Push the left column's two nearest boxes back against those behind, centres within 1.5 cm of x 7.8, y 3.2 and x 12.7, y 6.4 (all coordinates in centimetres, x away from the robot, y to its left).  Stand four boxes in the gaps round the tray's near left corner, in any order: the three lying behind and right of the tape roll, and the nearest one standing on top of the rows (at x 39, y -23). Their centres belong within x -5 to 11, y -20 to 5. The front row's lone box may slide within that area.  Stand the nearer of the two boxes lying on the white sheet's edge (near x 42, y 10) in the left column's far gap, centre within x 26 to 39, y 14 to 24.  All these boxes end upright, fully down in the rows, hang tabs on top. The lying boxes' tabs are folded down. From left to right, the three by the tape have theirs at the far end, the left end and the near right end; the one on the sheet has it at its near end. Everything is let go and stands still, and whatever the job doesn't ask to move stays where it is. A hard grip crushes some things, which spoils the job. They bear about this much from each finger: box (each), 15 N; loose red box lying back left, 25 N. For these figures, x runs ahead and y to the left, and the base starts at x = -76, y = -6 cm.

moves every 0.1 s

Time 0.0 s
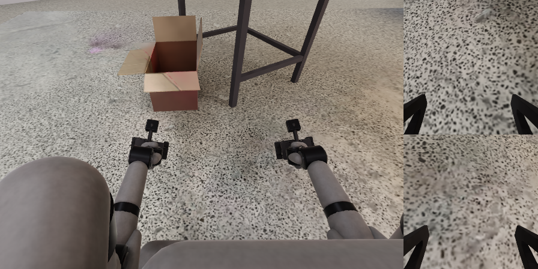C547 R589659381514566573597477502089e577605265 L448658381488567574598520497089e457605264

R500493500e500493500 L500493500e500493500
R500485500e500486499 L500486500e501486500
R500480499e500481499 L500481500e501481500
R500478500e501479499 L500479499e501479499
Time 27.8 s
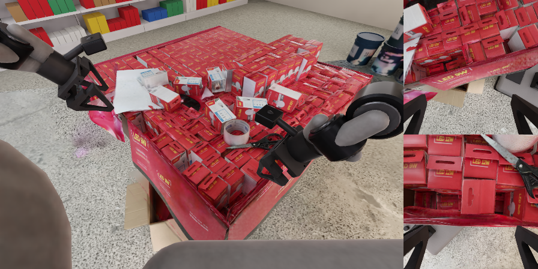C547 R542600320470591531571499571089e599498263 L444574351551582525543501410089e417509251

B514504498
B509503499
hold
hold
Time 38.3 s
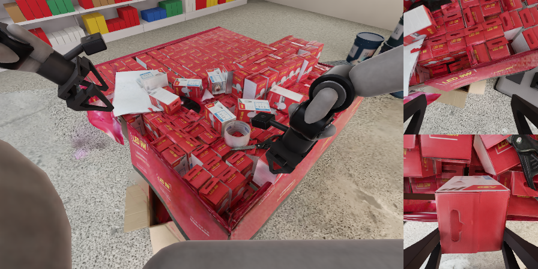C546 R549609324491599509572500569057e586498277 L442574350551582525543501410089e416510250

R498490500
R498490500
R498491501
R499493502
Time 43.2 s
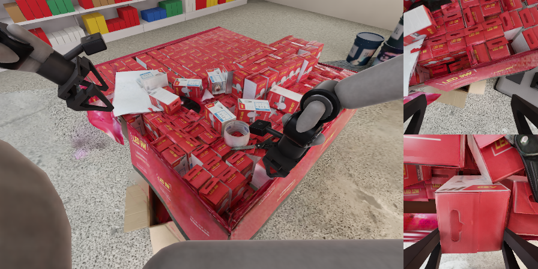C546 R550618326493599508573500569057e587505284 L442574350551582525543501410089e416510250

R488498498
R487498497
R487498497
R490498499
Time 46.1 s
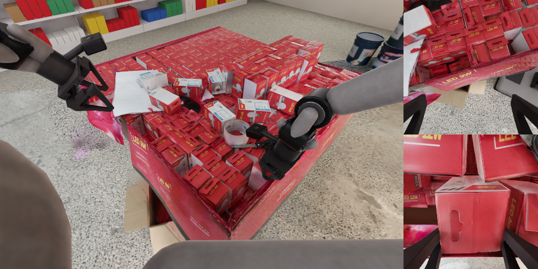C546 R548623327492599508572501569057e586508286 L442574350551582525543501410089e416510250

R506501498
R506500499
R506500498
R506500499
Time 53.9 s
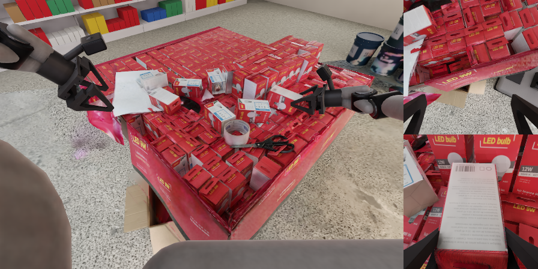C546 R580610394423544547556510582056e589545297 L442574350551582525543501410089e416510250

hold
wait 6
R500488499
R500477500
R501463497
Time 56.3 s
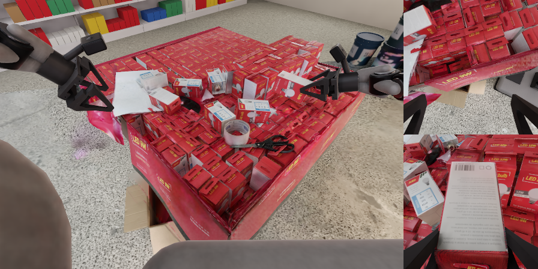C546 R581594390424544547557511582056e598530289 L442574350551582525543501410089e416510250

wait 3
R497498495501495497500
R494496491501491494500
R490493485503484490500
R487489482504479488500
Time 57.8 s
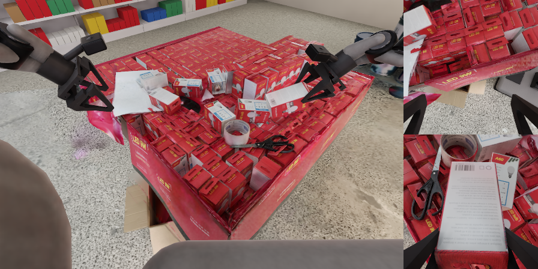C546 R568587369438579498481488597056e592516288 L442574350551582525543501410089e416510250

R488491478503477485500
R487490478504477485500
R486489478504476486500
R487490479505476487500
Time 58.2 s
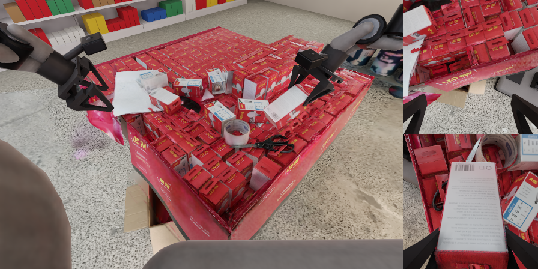C546 R563584360458590485449490585056e588509286 L442574350551582525543501410089e416510250

R487492479505476487500
R487494479506476488500
R485494480507475491500
R485495480507474493500
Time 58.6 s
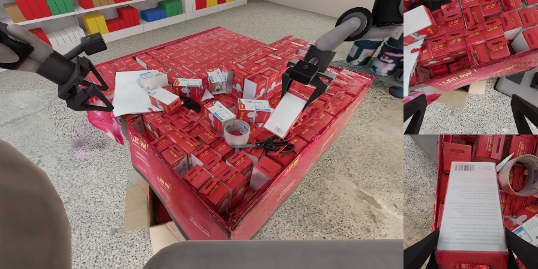C546 R557583351478596482421494561056e584503284 L442574350551582525543501410089e416510250

R486498480508475494500
R485500480508475495500
R485501480508474497500
R485501480508474498500
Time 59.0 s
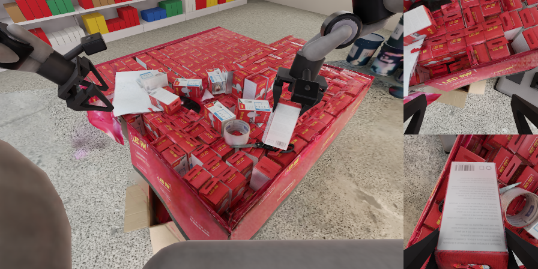C546 R551584343489599487404493528056e582498281 L442574350551582525543501410089e416510250

R485503480508475499500
R485502481508475500500
R485501482508475501500
R485501482508475501500
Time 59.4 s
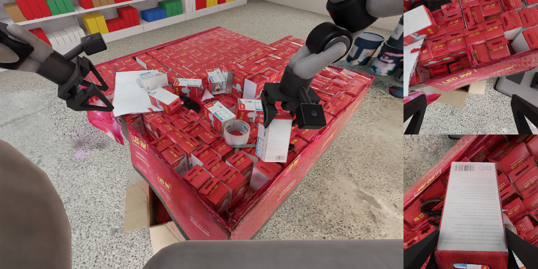C546 R544587335493600495401493491056e583495278 L442574350551582525543501410089e416510250

R485502481508475500500
R485502483508475500500
R485502485509475501500
R484502485509476501500
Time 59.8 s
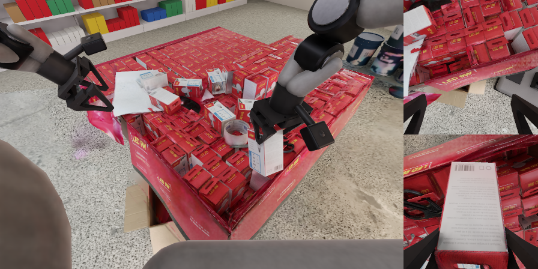C546 R538588327494600504411496454056e586494275 L442574350551582525543501410089e416510250

R485503483508477501500
R484503484508476501500
R489509490506483501500
R493514495504491501500
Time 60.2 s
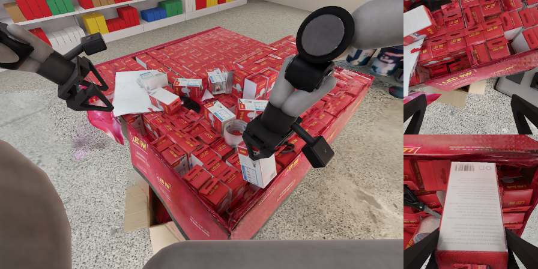C546 R532591321491599510428501431056e588495274 L442574350551582525543501410089e416510250

R498513500502497501500
R500511499
R501505501
R501502502
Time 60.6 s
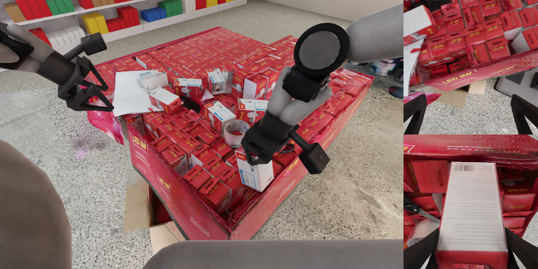C546 R532595320490599510429500430056e589497276 L442574350551582525543501410089e416510250

R500500502
R500500502
R501500502
R501500502
hold
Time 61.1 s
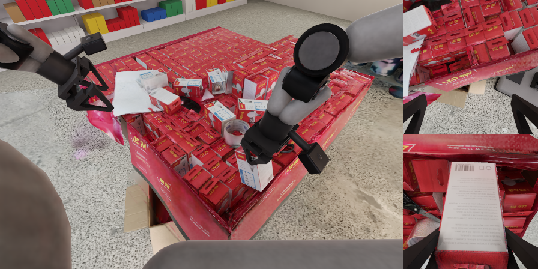C546 R532595321490599511429501430056e589497276 L442574350551582525543501410089e416510250

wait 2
R501502501
R501505500
R502507500501499499500
R501506500
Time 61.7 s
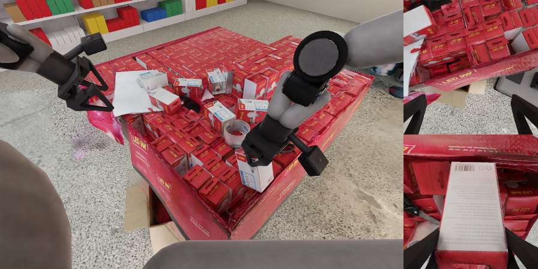C546 R532597321490599512429501429056e589498276 L442574350551582525543501410089e416510250

R500506499
R500506499
R500507499
R500506501
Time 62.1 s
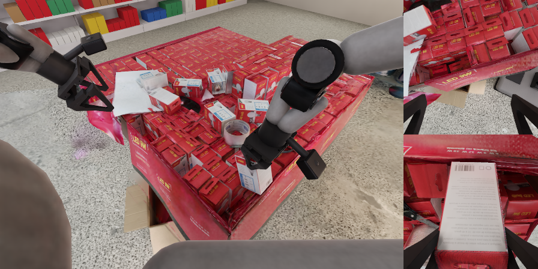C546 R532600321490599511430501429056e589499277 L442574350551582525543501410089e416510250

R500506501504499502500
R501506501507500505500
R502504498505500505500
R504503499504501504500
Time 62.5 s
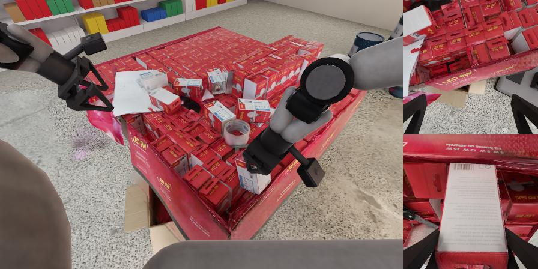C546 R533602321485597518430503428055e592500275 L442574350551582525543501410089e416510250

R502502498505500505500
R503504495504500505500
R503503496504501505500
R503503496504500504500
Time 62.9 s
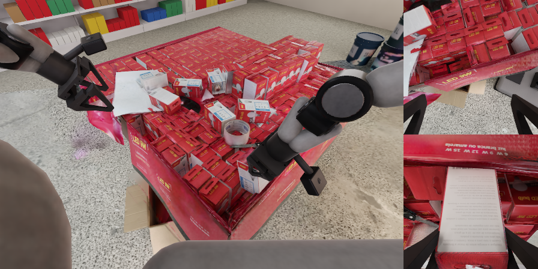C546 R534604320479594525430503429055e596501272 L442574350551582525543501410089e416510250

R503503496504500504500
R502503496503500505500
R502503496503500505500
R502504496502500503500
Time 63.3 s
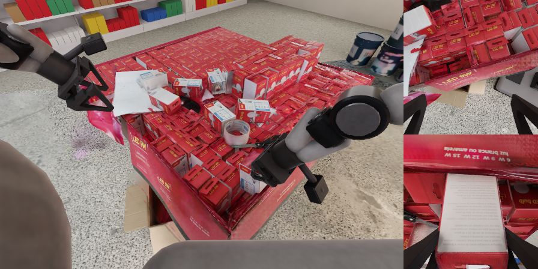C546 R535607319474592530430503429055e599503269 L442574350551582525543501410089e416510250

R502505496502500502500
R501505497502500502500
R501505497501501502500
R500505499
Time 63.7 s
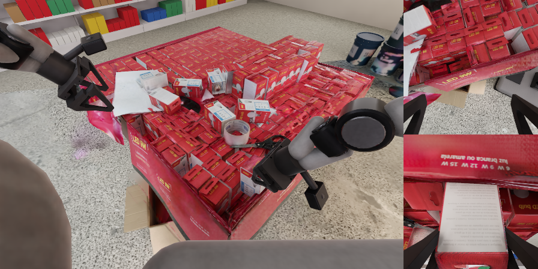C546 R536609318471590532430503429055e600504268 L442574350551582525543501410089e416510250

R500506499
R501506499
R502506500e505507502
R502506501502500500500e505508502
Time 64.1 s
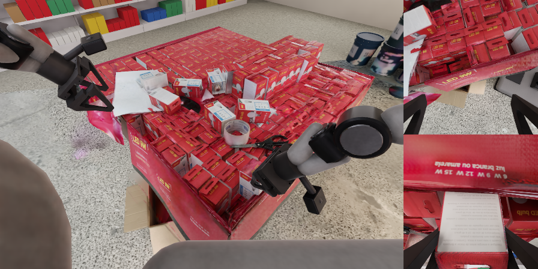C546 R535612317470590531430502429055e601506269 L442574350551582525543501410089e416510250

R503507501
R501506500
R501505502
R502507501
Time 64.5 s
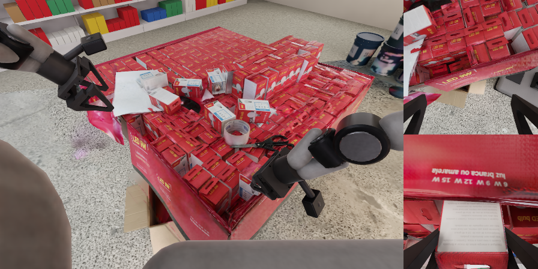C546 R535614316469590532430502428055e602508270 L442574350551582525543501410089e416510250

R502507502
R503508502
R503507502
R503507502e504508502
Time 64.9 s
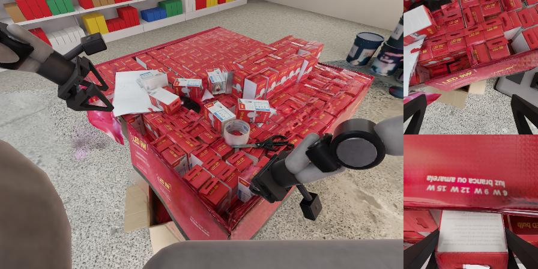C546 R535617316469590532430502428055e602510272 L442574350551582525543501410089e416510250

R504507503e504508502
R504507502
R503506503
R504507504
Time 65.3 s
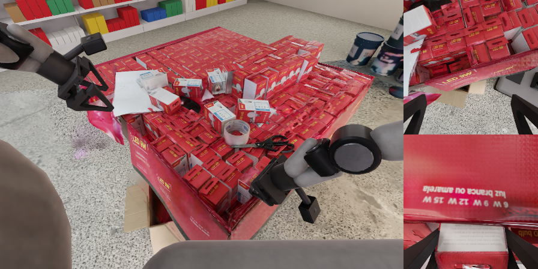C546 R535620315469590532430501428055e603513273 L442574350551582525543501410089e416510250

R504508503
R503507504
R502507504
R502504503
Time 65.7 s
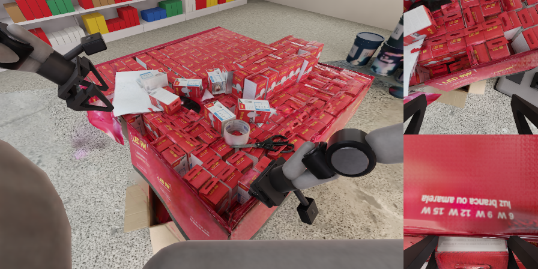C546 R535623316469590532430501428055e603514274 L442574350551582525543501410089e416510250

R502501502
R502499503
R502499503
R502500503
R503500503
R502499502
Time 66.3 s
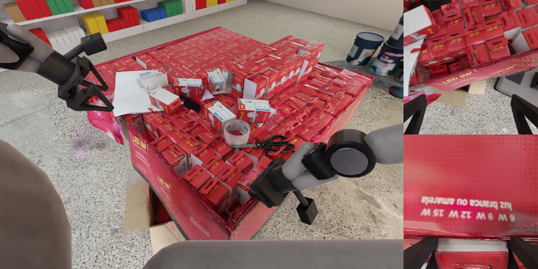C546 R535623316470590532430502429055e603514274 L442574350551582525543501410089e416510250

R502499502
R502499502501500500512
R501499501500500500512
R501499500500500500508
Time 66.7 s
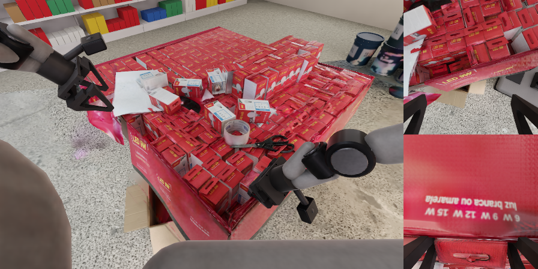C546 R536623317470590533430503429066e603514274 L442574350551582525543501410089e416510250

R500498499
R500490498
R499481498
R500469501497505500500
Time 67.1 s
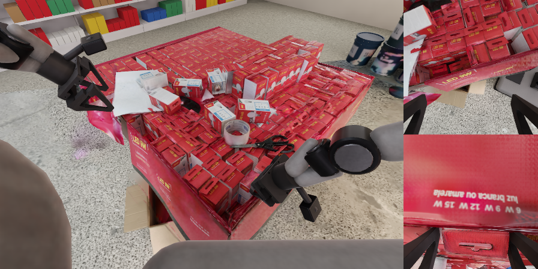C546 R537620317472590533428503430067e603512272 L442574350551582525543501410089e416510250

R499461503494509501500
R500466512492515501500
R502478514489521500500
R504486514487523499500
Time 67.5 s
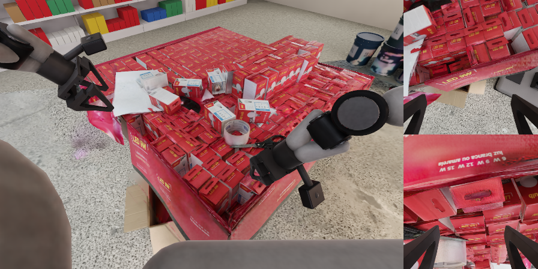C546 R537608321478594526413493451067e602507269 L442574350551582525543501410089e416510250

R505487514487522499500
R503486515488522500500
R503486514488522500500
R502485514488522500500
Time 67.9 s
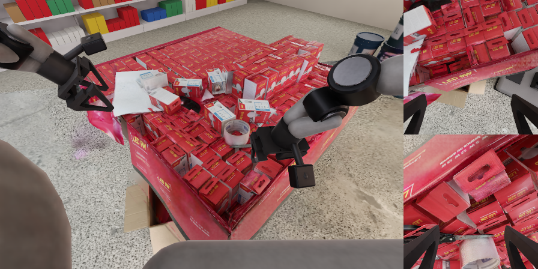C546 R539604326485598514402487485067e600506273 L442574350551582525543501410089e416510250

R502485514487522500500
R502485514487522500500
R502484514488522500500
R501484515488522500500
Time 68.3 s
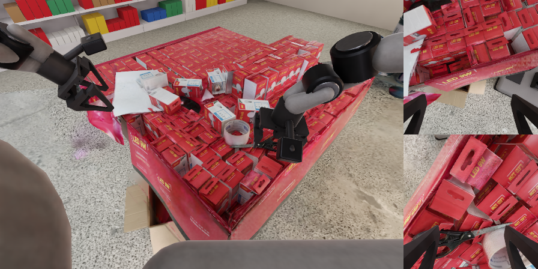C546 R541599331487599498403488520067e598506276 L442574350551582525543501410089e416510250

R501484518489523500500
R501485520490524501500
R502487519489524501500
R502488522491525503500
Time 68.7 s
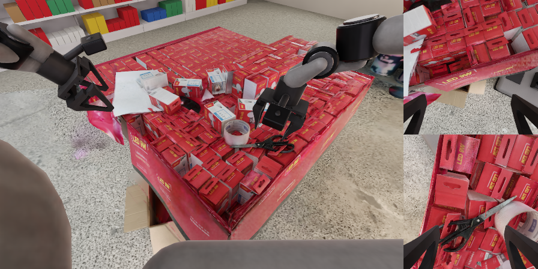C546 R542593339484598488416493554067e596506278 L442574350551582525543501410089e416510250

R502491523492525504500
R502492526494525505500e495501507
R501492529495525506500e494501508
R500494531497525506500
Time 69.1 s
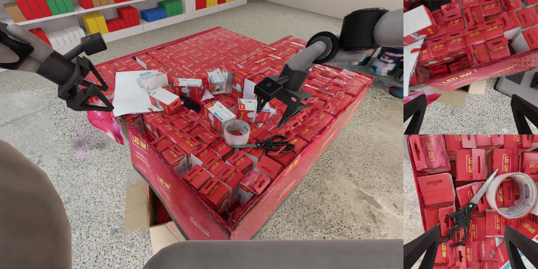C546 R544591349473595487442494581067e595508281 L442574350551582525543501410089e416510250

R501496532499526507500
R500497535501526508500
R501497536501526508500
R500497537501526508500
